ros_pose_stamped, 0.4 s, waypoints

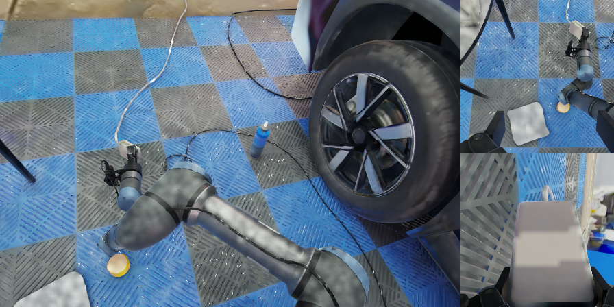R 838 23 112, 93 -12 -36, 36 1 93, 73. L 374 288 753, 45 -2 -89, 0 -100 3, 88. Camera 68 -6 1110, 54 -30 -78, -31 -94 15
right_pose: {position: {x: 0.8380, y: 0.0232, z: 0.1119}, orientation: {x: 0.605, y: 0.560, z: 0.362, w: 0.435}}
right_gripper: {position: 0.0731}
left_pose: {position: {x: 0.3744, y: 0.2881, z: 0.7533}, orientation: {x: 0.972, y: 0.004, z: 0.234, w: 0.012}}
left_gripper: {position: 0.0876}

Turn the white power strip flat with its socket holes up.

right_pose: {position: {x: 0.8377, y: 0.0223, z: 0.1095}, orientation: {x: 0.289, y: 0.772, z: 0.130, w: 0.551}}
right_gripper: {position: 0.0325}
